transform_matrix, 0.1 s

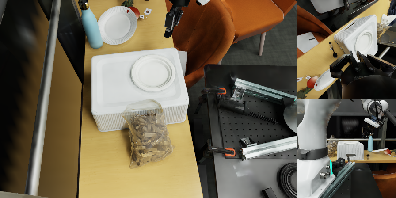R 533 -261 233, 23 45 -86, 32 80 51, 24. Camera 568 359 879, 3 -45 -89, -100 -6 -1
matrix: -0.919 0.317 0.233 0.533 0.391 0.802 0.452 -0.261 -0.043 0.506 -0.861 0.233; gripper: 0.024

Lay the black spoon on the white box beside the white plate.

matrix: -0.955 0.254 0.156 0.561 0.295 0.876 0.381 -0.304 -0.040 0.410 -0.911 0.226
